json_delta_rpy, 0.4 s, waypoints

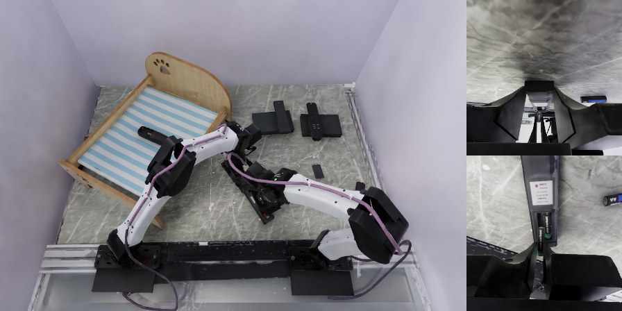R 145 -133 50, 20 11 -97, 46 -89 0, 9. L 254 -73 17, -19 -13 -97, 52 -85 1, 41. Camera -168 -15 958, 50 -1 -86, 1 -100 2

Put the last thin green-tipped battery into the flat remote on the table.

{"right": {"position": {"x": 4.0, "y": 3.7, "z": -12.1}, "rotation": {"roll": 0.3, "pitch": -0.3, "yaw": 0.3}, "grip": 0.00}, "left": {"position": {"x": 0.0, "y": 0.1, "z": 0.0}, "rotation": {"roll": 0.0, "pitch": 0.0, "yaw": -0.1}, "grip": 0.00}}
